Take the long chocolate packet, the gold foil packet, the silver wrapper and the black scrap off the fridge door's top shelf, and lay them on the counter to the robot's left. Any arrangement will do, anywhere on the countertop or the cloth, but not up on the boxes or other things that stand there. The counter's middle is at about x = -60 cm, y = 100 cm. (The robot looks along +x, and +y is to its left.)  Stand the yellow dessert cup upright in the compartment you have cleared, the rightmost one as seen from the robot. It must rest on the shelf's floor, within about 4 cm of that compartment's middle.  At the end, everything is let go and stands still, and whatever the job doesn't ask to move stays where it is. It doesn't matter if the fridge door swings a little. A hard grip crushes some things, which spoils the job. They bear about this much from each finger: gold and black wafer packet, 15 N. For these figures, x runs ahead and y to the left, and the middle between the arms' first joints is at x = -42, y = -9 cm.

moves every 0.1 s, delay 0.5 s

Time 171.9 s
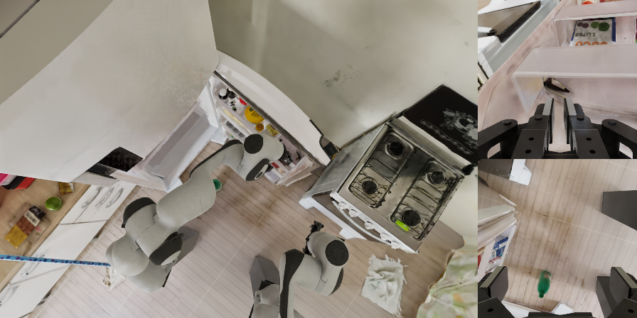C580 R570791218500600503465503406085e531709104 L554801307553585503445532578010e433720233

L527512510496501491500
L525509508498500493500e501531526
L522506507499499495500e499528523
L518504508499498496500
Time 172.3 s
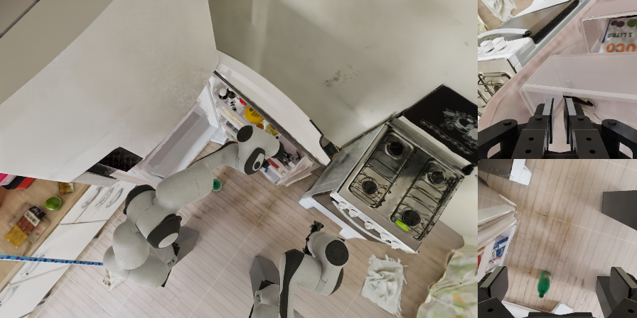C580 R570791218500600503465503406085e531709104 L559808306565575487461548578010e431727243

L515504509498497496500
L513502509498497496500
L513502507498497497500e497521517
L513503507498497497500e495523518
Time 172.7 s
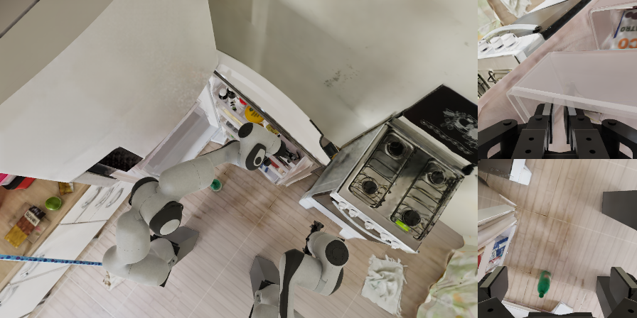C580 R570791218500600503465503406085e531709104 L564813306568572483465551579010e431734250

L512502507497497497500
L510501508497496496500
L509500508497496497500
L509497506498497497500
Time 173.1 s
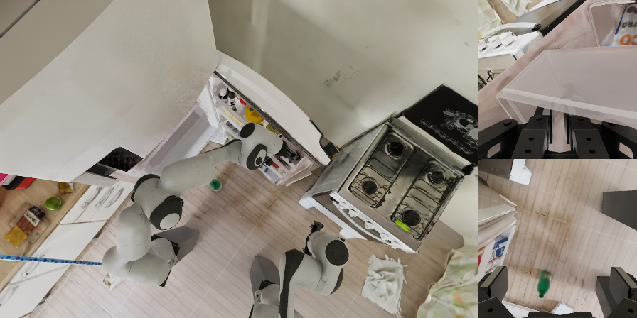C580 R570791218500600503465503406085e531709104 L566815307568571483466551579010e431738254

L508496505498497497500
L508495505498497497500
L507496505498497498500
L506497505498497498500
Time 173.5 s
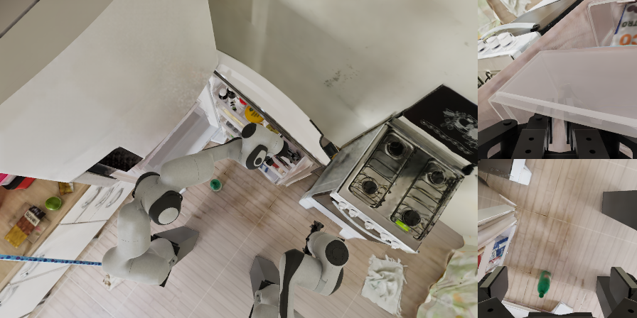C580 R570791218500600503465503406085e531709104 L567817307568571483466552579010e430741257

L504499504
L503500502
hold
hold
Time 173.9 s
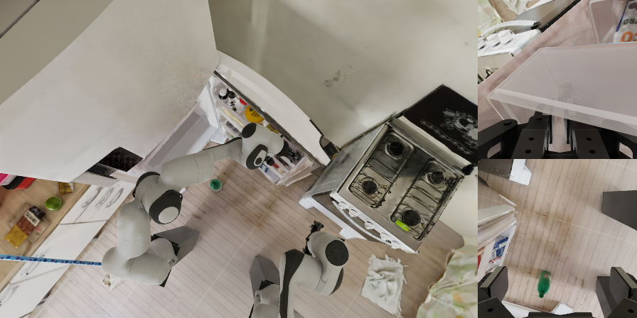C580 R570791218500600503465503406085e531709104 L568816308569570483466552578010e430742257

hold
hold
hold
hold
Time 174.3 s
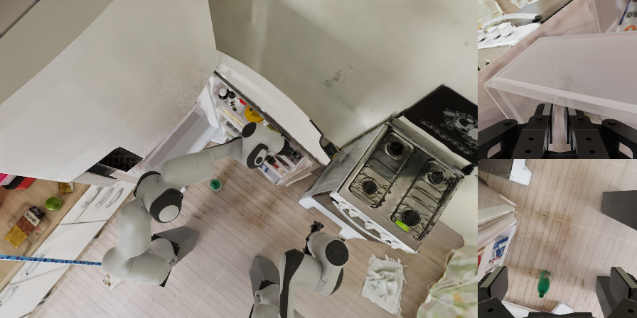C580 R570791218500600503465503406085e531709104 L569816309571569484465554576010e430743258

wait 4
L499503499
L499505499
L499508499
L499510499e494511509
L499513499e492514511
L499513499
L499511499
L499507498
L500504498
L499503497
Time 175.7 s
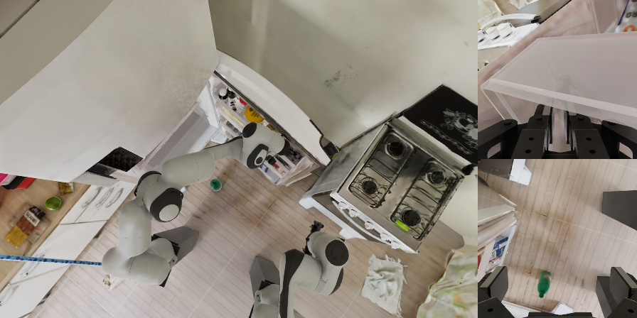C580 R570791218500600503465503406085e531709104 L569817309570570485464553577010e430745259

L499503497
L499503497
L499503498
L499503498
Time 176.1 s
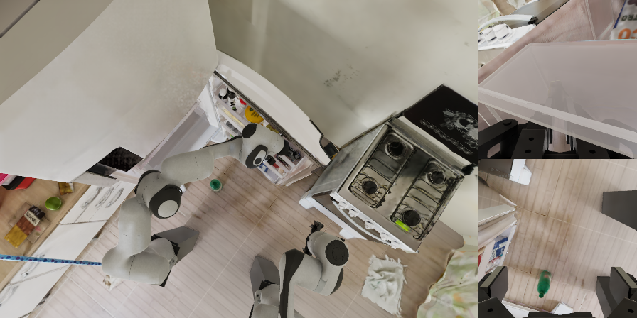C580 R570791218500600503465503406085e531709104 L569819309570569484465553577010e429747261

L499503498
L499503498
L499502498
L499502498
L499502499
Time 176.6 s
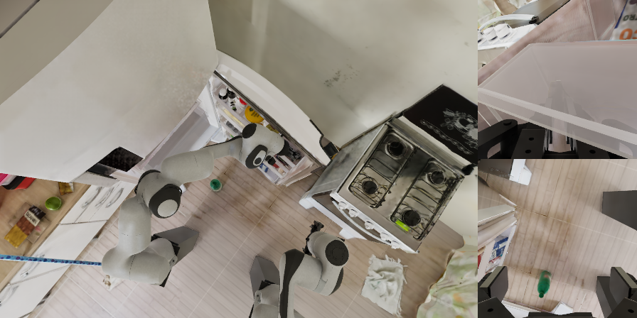C580 R570791218500600503465503406085e531709104 L569819309571569484465554577010e428747261

L499502499
L499502500
L499502500
L499502500
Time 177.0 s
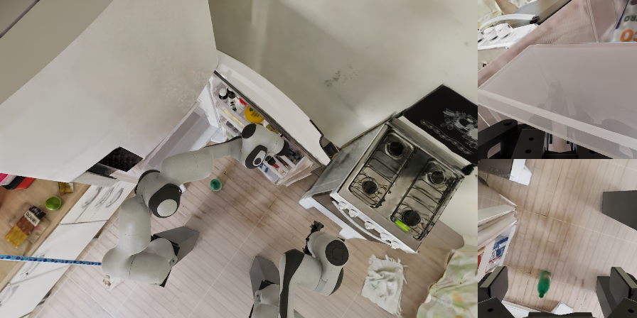C580 R570791218500600503465503406085e531709104 L569820309571569484465554577010e428748261

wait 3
L498501503501500501500
L497501507502500501500
L495501511503499502500
L494501514503498502500
L493500517504498502500e495505504
L493500520504497502500e495506505
L495499517503497502500
L498499512
L501499508
L502499506
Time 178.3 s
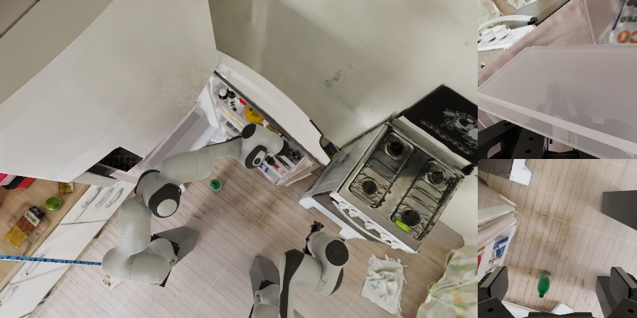C580 R570791218500600503465503406085e531709104 L568820310570570485464552578010e428748261

L502498506
L502498506
L502494505
L501489504
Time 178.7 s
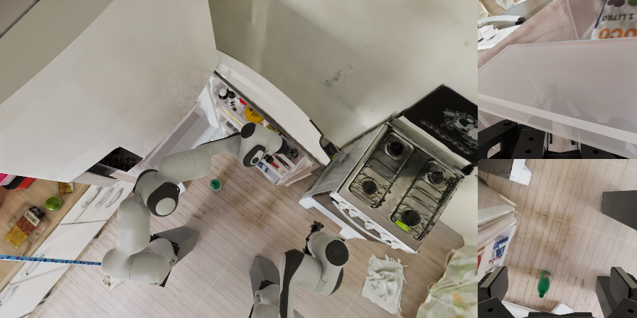C580 R570791218500600503465503406085e531709104 L566820313569572488462549579010e427748262

L500485502501499500500
L499482501502498501500
L498480500505495504500
L495478499509493507500e504469481
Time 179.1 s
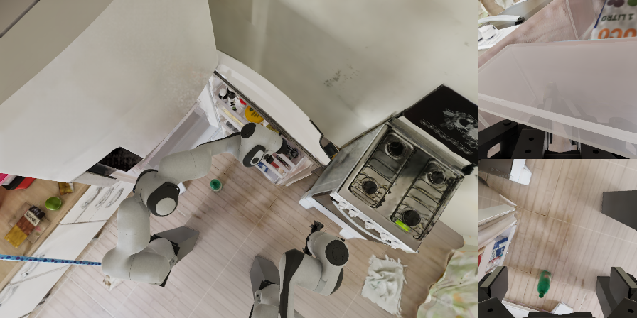C580 R570791218500600503465503406085e531709104 L566820313569572489462549578010e426748262

L492478498513490511500
L490479496516488513500
L489480496515488513500
L488480497513489511500
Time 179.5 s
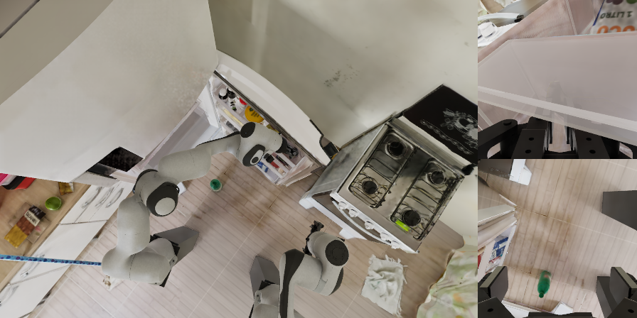C580 R570791218500600503465503406085e531709104 L566819314569572490460549578010e427746261

L486479499511489513534
L485480502510489515534
L485480503509488518530
L485479501508488520522
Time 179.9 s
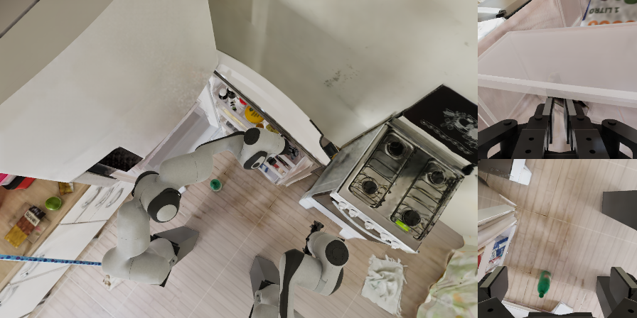C580 R570791218500600503465503406085e531709104 L566816314562579504449536578010e430740256

L489477502506491515513
L494477502504494509500
L496480503502496504500
L495485504502497503500
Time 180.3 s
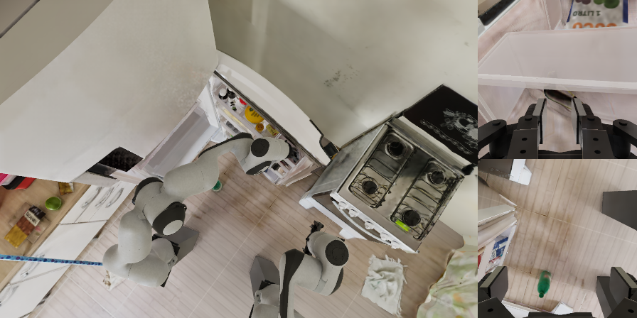C580 R570791218500600503465503406085e531709104 L563815314550585517438521576031e435733248

L496487504501498502500
L497486502501498502500
L499486500
L500488498
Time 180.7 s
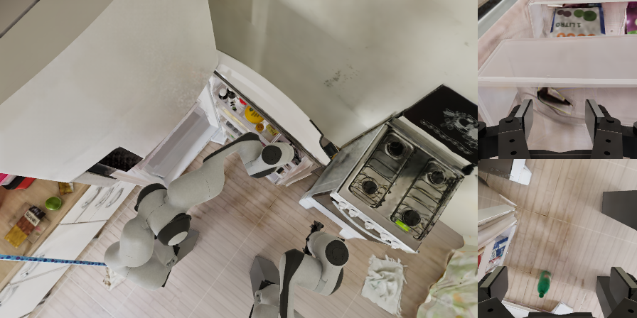C580 R570791218500600503465503406085e531709104 L562813313539589523432511572044e438730243

L500493497
L500499498
L499503499
L499504500
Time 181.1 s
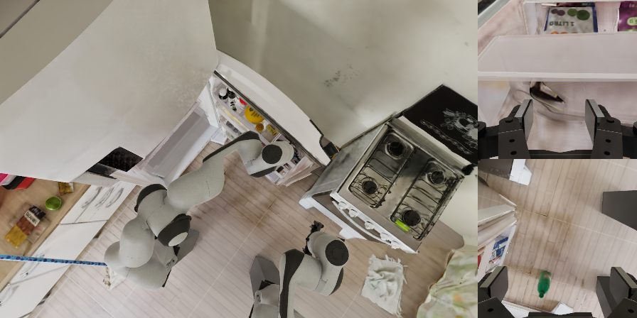C580 R570791218500600503465503406085e531709104 L560811315537589525430510571044e438730242

L500504499
L501504499
L501503498
L501503498
